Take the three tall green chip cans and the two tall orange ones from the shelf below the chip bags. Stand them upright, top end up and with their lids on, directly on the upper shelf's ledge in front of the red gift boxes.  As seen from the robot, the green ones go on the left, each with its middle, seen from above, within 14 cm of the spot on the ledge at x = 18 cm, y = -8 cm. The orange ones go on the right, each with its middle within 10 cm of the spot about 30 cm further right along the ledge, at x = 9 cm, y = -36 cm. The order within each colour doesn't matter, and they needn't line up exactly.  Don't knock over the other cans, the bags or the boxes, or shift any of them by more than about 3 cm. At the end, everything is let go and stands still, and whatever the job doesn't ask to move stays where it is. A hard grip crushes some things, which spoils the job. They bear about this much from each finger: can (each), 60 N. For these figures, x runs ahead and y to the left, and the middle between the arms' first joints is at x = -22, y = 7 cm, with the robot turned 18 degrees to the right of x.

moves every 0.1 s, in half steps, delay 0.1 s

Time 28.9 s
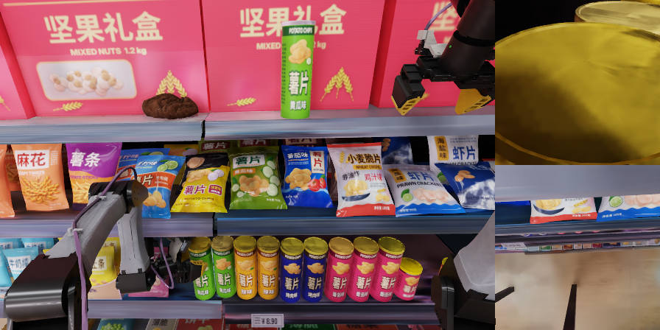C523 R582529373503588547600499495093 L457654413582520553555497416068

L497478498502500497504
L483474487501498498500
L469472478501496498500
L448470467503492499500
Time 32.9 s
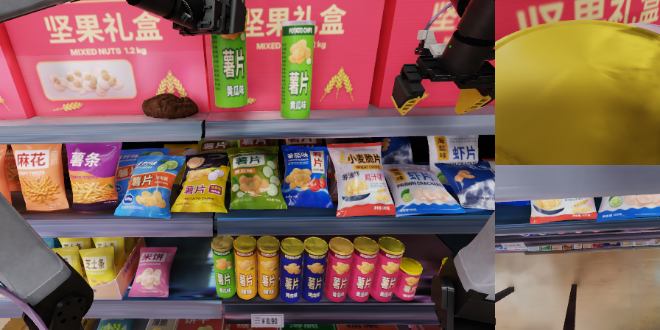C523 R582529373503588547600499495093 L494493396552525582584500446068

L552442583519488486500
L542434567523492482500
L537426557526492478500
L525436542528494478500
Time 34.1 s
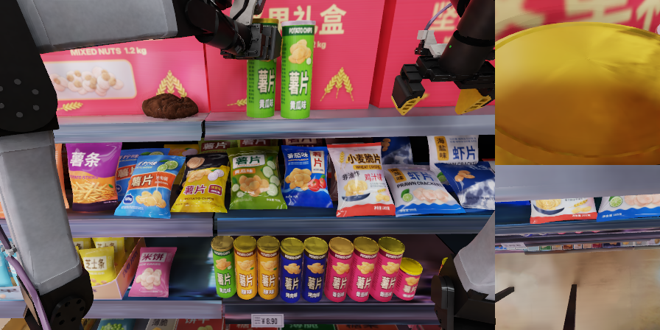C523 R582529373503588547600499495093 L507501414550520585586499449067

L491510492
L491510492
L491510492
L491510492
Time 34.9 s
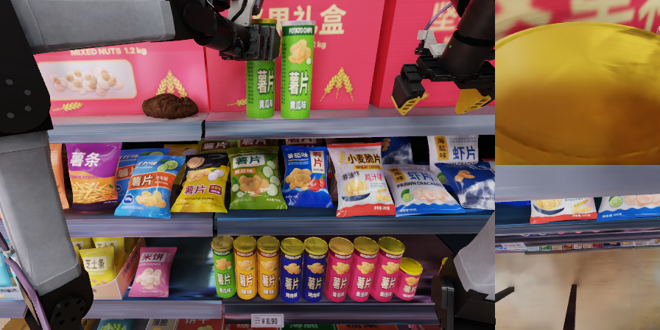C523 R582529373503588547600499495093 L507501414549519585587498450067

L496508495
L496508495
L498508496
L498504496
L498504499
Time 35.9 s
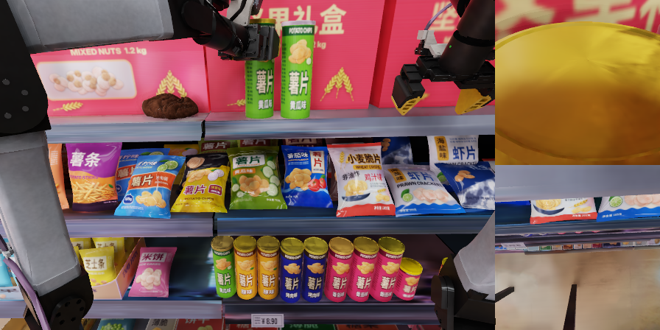C523 R582529373503588547600499495093 L506504413548524584587499451076

L502488504504500498516
L505462510514500490500
L498454499517500487500
L491452487517500487500
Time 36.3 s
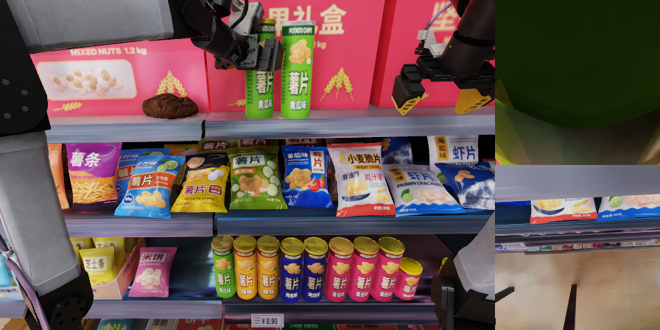C523 R582529373503588547600499495093 L505508412547530583587500451092

L478454467517500487500
L468448446519500486500
L450442418519500486500
L439440402519500486500
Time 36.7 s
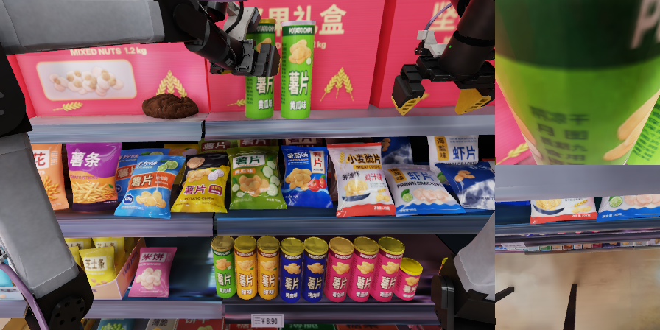C523 R582529373503588547600499495093 L501510405547532582587500450092

L424458388515500488500
L415484380510500492500
L411530398503500495500
L413564421499502497500
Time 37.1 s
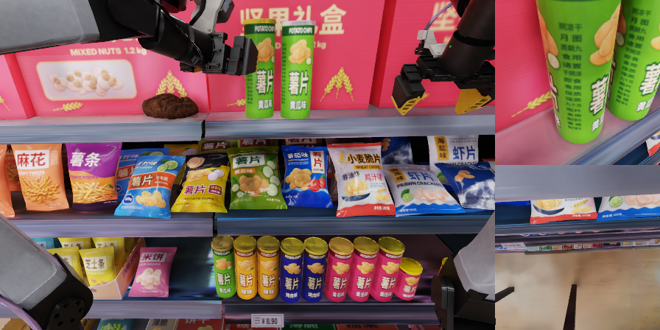C523 R582529373503588547600499495093 L488509385549528583586500449092

L421600457498504499500
L426618482498508499500
L437622495501514498500
L448606500509520494500
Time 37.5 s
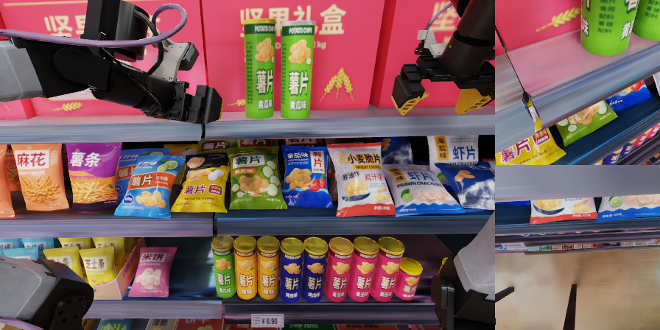C523 R582529373503588547600499495093 L471535378543541580588499453092

L456590503516524489500
L459584505521526490500
L463582505525530490500
L467582507527532491500
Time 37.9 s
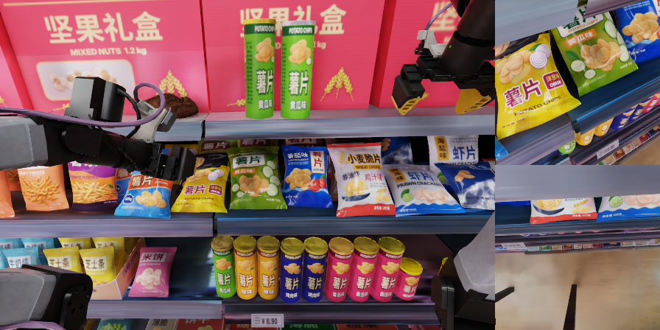C523 R582529373503588547600499495093 L458561377545548575588494452092

L473584509530534493500
L476586511532536494500
L485584512533538497500
L487568513537536498500
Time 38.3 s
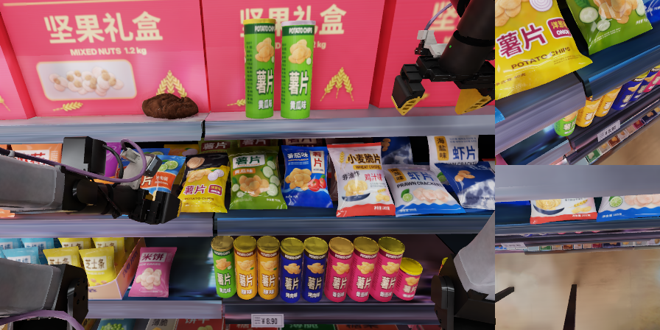C523 R582529373503588547600499495093 L449586375552550569584486447092

L493548519545536500500
L490540522549534501500
L491548525551532502500
L490560522548532502500
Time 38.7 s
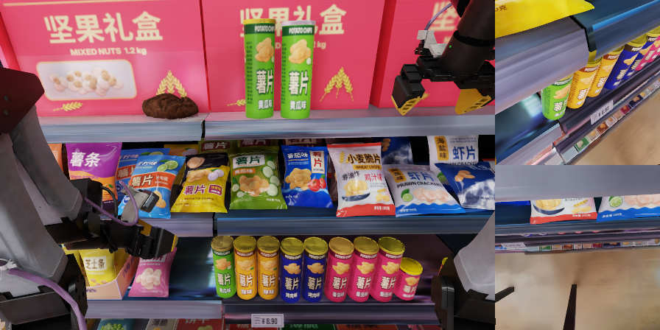C523 R582529373503588547600499495093 L447605374561549562577482439092

L490576522548534502500
L486582534553536503500
L484588559555534499500
L490592565552532497500
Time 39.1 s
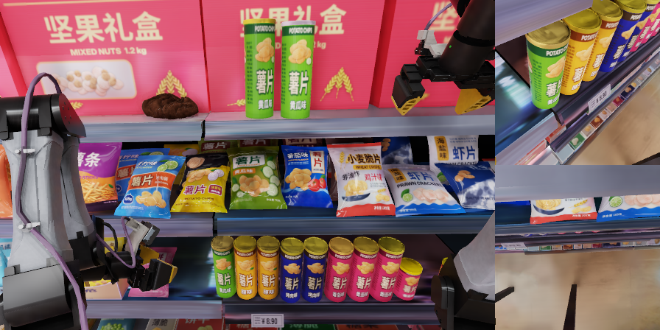C523 R582529373503588547600499495093 L444626376569545557569483429092

L499574568546526494500
L505558567539518491500
L511536557531514489500
L514524552525512487500
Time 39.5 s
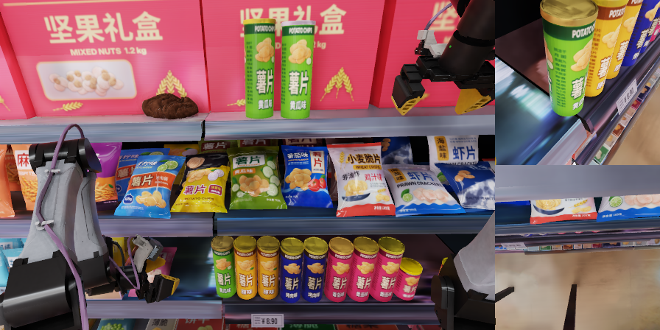C523 R582529373503588547600499495093 L442643388573537557563494423092

L516512539519510486500
L515508529516508486500
L515500510511508486500
L514492497510508488500
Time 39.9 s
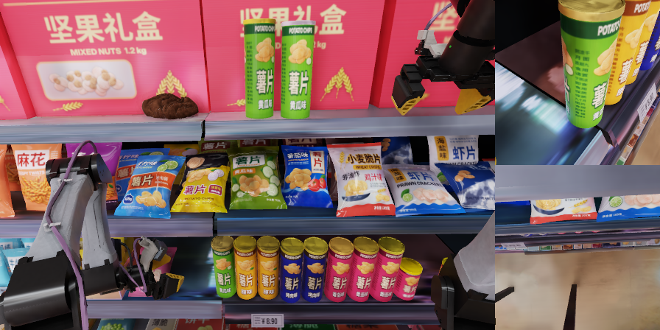C523 R582529373503588547600499495093 L442648395574532558563497422092

L513486491509508489500
L511484490508508491500
L512486489508508491500
L512488489507508493500
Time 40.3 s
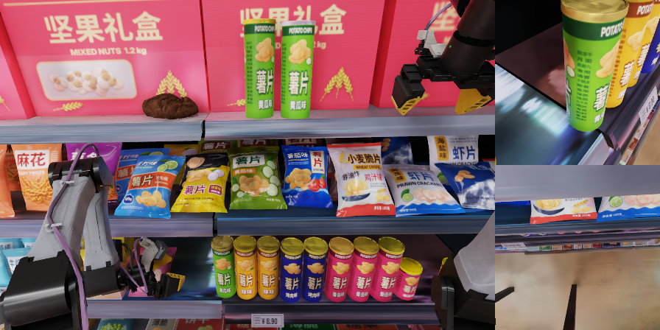C523 R582529373503588547600499495093 L443647395575531558562496422092

L511490490509508494500
L507492493507506497500
L505494496
L500496500
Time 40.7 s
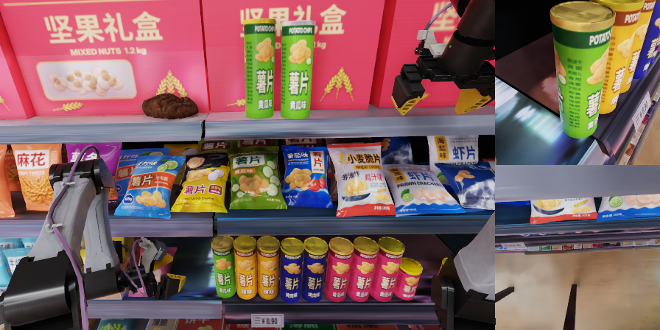C523 R582529373503588547600499495093 L444646394578527557560497420092

hold
hold
hold
L510510511501500498500
L519520522502504497500
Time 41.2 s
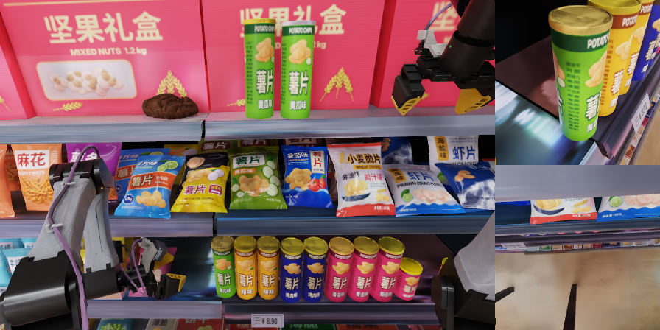C523 R582529373503588547600499495093 L444646394578526557559497419092

L538528541503508495500
L548530552503510492500
L553520558503508492500
L550514556500506493500
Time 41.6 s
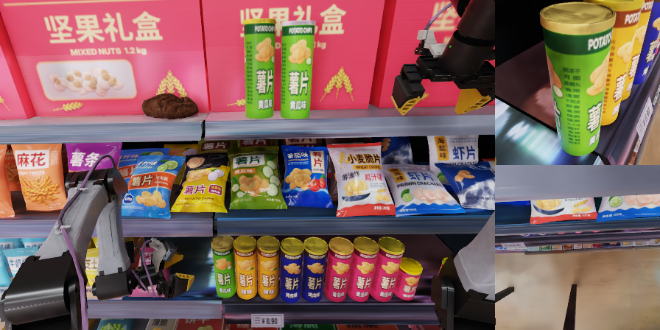C523 R582529373503588547600499495093 L452651400583522551553499415092

L548508552498504496500
L543508551497502498500
L542510546
L539516539493496500500
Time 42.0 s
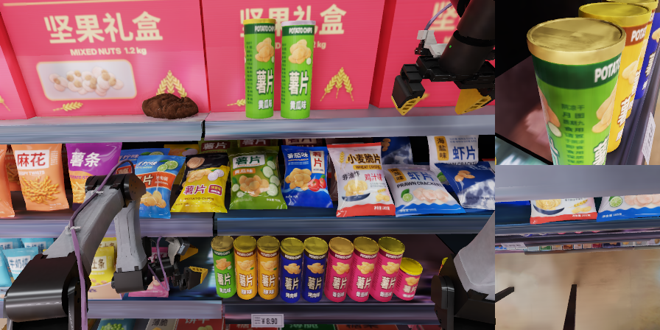C523 R582529373503588547600499495093 L461650407587518545546500411092

L538518534493494500500
L535516534493494500500
L531514534494492501500
L529512533494490501500
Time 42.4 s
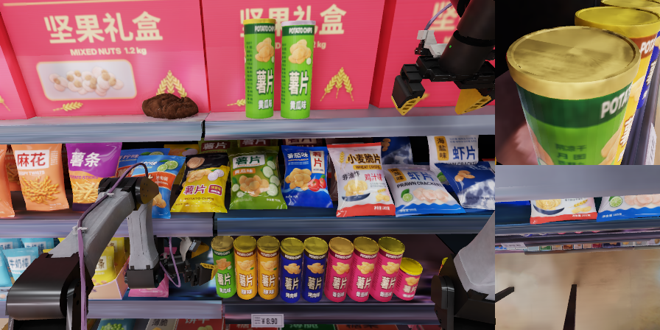C523 R582529373503588547600499495093 L468651410589518542543498410092

L527514529495488504500
L526516526495488504500
L524516525496488502500
L522518526496488502500
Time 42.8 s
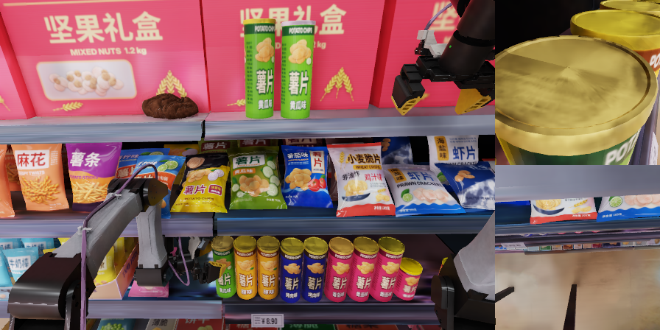C523 R582529373503588547600499495093 L474652412589519542543497410092

L509514523498486503500
L500510522499488502500
L494506520501488503500
L493504519501488503500
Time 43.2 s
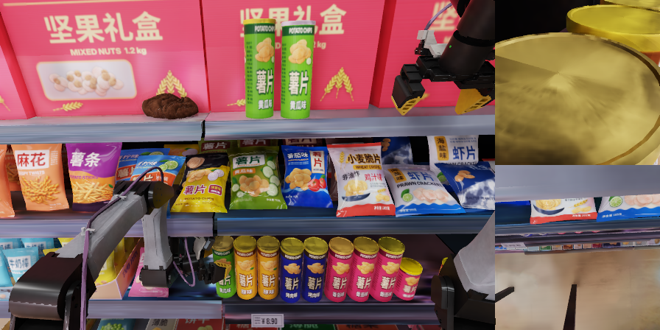C523 R582529373503588547600499495093 L476654412589520542543496410092

L493504519501488503500
L494504517502490501500
L493502515502492501500
L496502510502494501500
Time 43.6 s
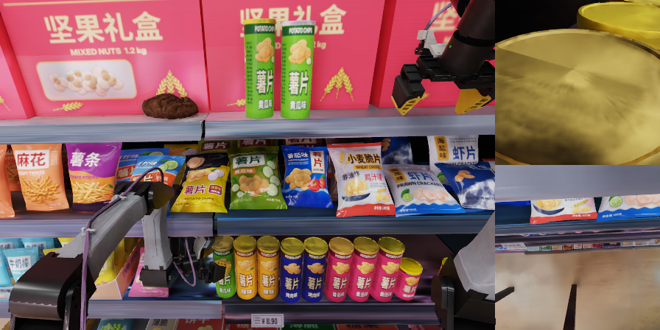C523 R582529373503588547600499495093 L475654414587520545546496412092

L498500506
hold
hold
hold
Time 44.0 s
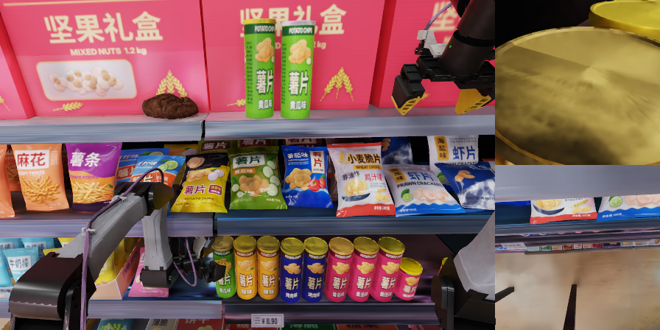C523 R582529373503588547600499495093 L475654415586520547548497413092

hold
L501500498500502500494
L501500498500502500494
L501500498500502500488
L501500498500502500488
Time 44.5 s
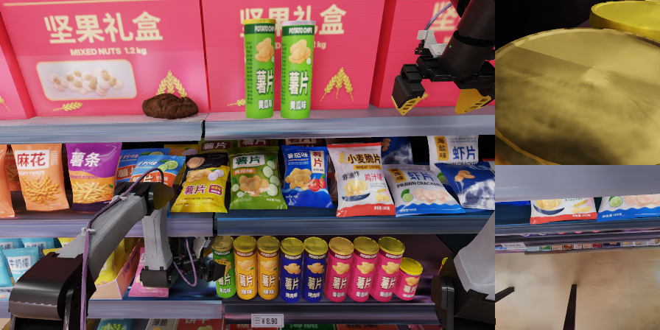C523 R582529373503588547600499495093 L475654415586520547548497413082

L501500498500502500488
L501500498500502500488
L501500498500502500488
L501500498500502500488
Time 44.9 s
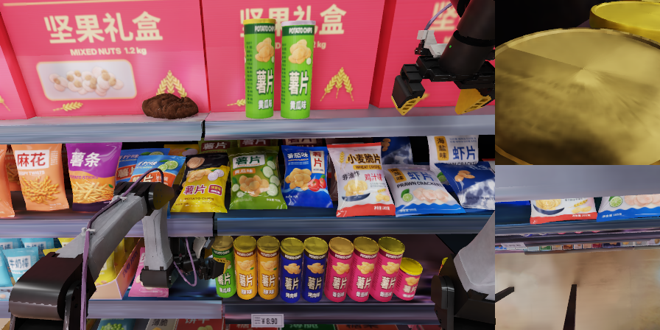C523 R582529373503588547600499495093 L475654415586520547548497413068

L501500498500500500494
L501500498500500500494
L499490497501500498494
L498478496500500496504
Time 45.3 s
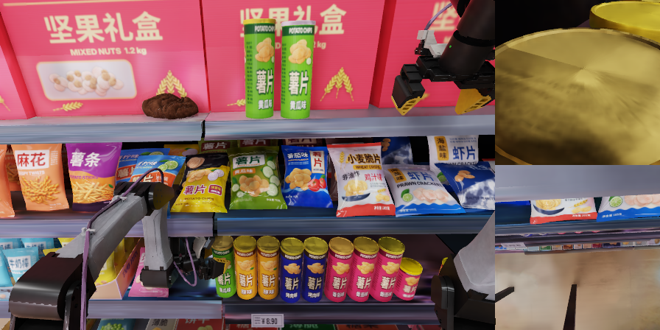C523 R582529373503588547600499495093 L475654415586520547548497413068

L483474487
L467472477
L449472465501498498500
L427470463500496500500
L400468453500492504500
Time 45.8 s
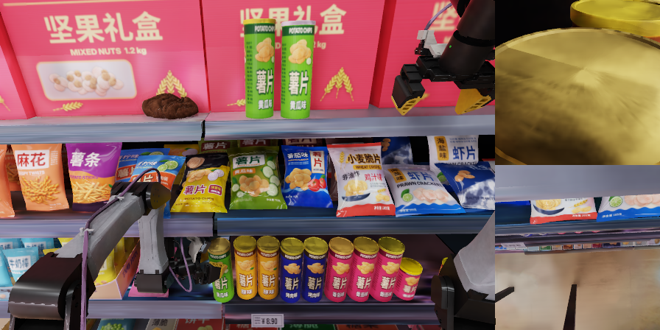C523 R582529373503588547600499495093 L470654408586520547549495413068

L383466442500492507500
L374458427502488508500
L376450416504486509500
L389434406507486512500
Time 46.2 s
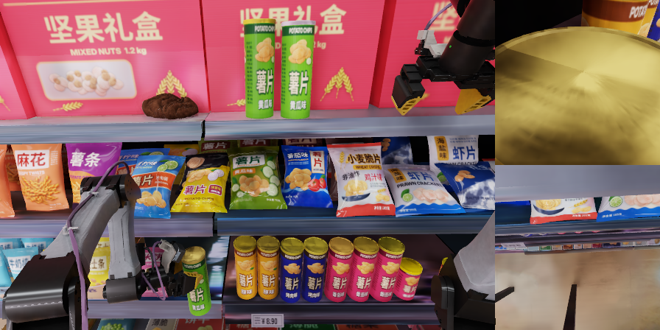C523 R582529373503588547600499495093 L449653396579527555559491420068

L404422398508486510500
L429404414511488509500
L449392427510492506500
L481366452511496502500
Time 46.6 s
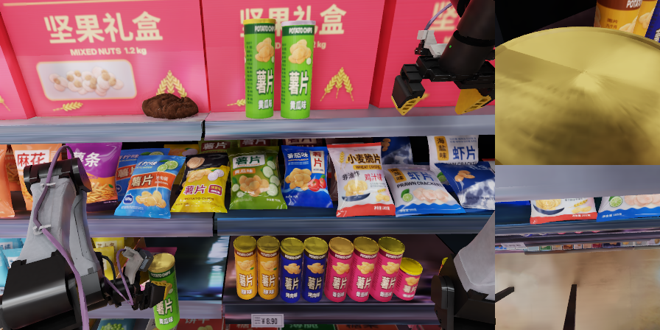C523 R582529373503588547600499495093 L434643382568533565570495429068

L502344468508498498500
L517326480508500495500
L523320486504498490500
L525324490500496488500
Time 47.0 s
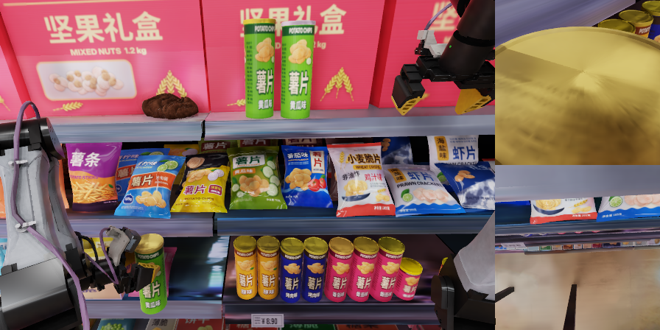C523 R582529373503588547600499495093 L433617380565531569572504431068

L530332486492494486500
L533350481486492484500
L532362480483490482500
R488512500503500499500 L534374477477488481500
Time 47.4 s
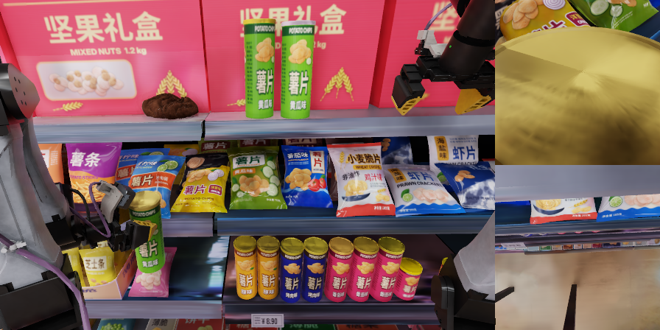C523 R582529373503588547600499495093 L436587382564524573572512432068

R477524502506500499500 L537378476472488477500
R447552502513500499500 L535368482475486479500
R427566506523504498500 L531354492480484483500
R411580512532508499500 L530350493482482484500
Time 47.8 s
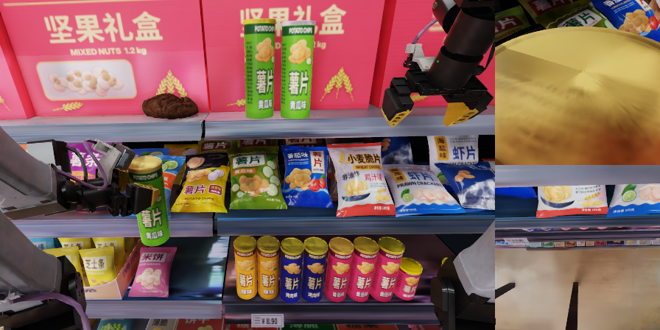C523 R573538371500589546600500500093 L443563380564523574575507434068

R408582525539514499500 L530350493484482485500
R406584535545518500500 L529348495487480487500
R405582541548522502500 L529344495491478487500
R407578545552526504500 L529340495495476490500
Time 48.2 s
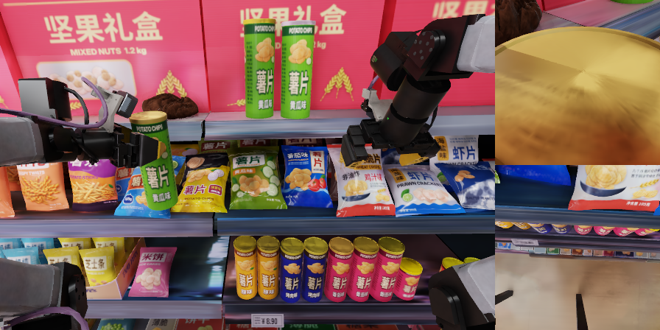C523 R555559369501584555600496505093 L451538381563522575577501436068

R406574547553528506500 L526334493499476490500
R403570548554528508500 L524330492503474492500
R402574546554526508500 L521330497504474490500
R401574544553526510500 L523338508503472492500
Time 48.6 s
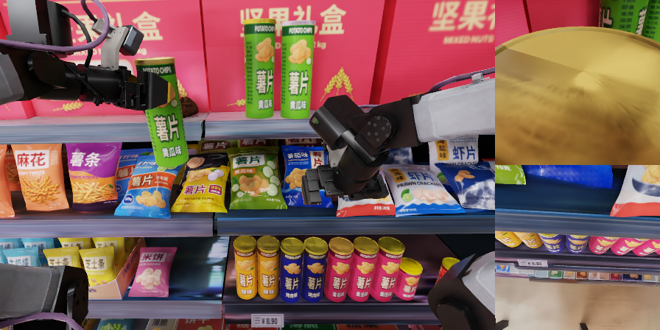C523 R537577371504574567600492503093 L459511380561518577579500438068

R400570541554524513500 L524344515503472492500
R397568539554522515500 L527368539503472492500
R394570537553522517500 L527390558504472493500
R391572533553520517500 L532430584503472495500
